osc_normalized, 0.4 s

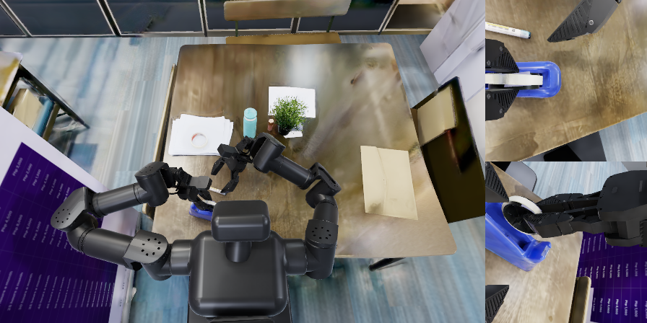R 332 91 186, -42 58 -69, 89 40 -20, 101. L 258 128 170, -8 -39 -92, -97 25 -2, 21. Camera -106 0 1255, 46 -2 -89, -3 -100 1

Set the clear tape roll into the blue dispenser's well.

[0.000, 0.000, 0.000, 0.000, 0.000, 0.000, -0.86, 0.016, -0.004, -0.141, 0.001, -0.003, 0.014, 0.85]
